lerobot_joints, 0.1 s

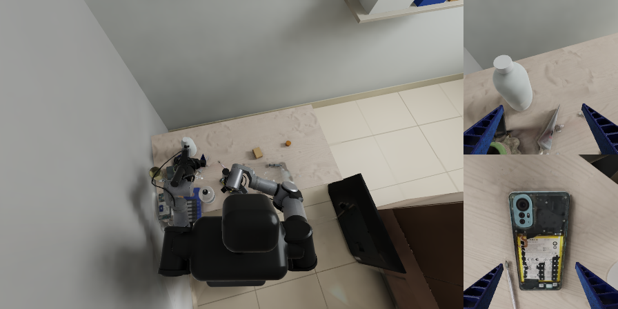R joints -51 -17 57 -94 -40 94 119, 301 10 43, 0 0 -100, -68 73 0, 92. L joints -8 8 8 -138 15 83 92, 441 224 235, 82 -12 -57, -13 -99 1, 103. Camera 65 31 1279, 33 -2 -94, -2 -100 1
{"right_j1.pos": -50.6, "right_j2.pos": -17.1, "right_j3.pos": 56.6, "right_j4.pos": -93.7, "right_j5.pos": -40.1, "right_j6.pos": 94.2, "right_j7.pos": 119.0, "right_grip.pos": 89, "left_j1.pos": -7.8, "left_j2.pos": 8.3, "left_j3.pos": 8.2, "left_j4.pos": -138.0, "left_j5.pos": 14.6, "left_j6.pos": 82.7, "left_j7.pos": 92.0, "left_grip.pos": 100}

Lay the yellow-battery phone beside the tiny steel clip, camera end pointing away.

{"right_j1.pos": -51.2, "right_j2.pos": -17.5, "right_j3.pos": 57.6, "right_j4.pos": -93.4, "right_j5.pos": -41.0, "right_j6.pos": 93.3, "right_j7.pos": 121.0, "right_grip.pos": 88, "left_j1.pos": -7.8, "left_j2.pos": 8.3, "left_j3.pos": 8.2, "left_j4.pos": -138.0, "left_j5.pos": 14.6, "left_j6.pos": 82.7, "left_j7.pos": 92.0, "left_grip.pos": 100}
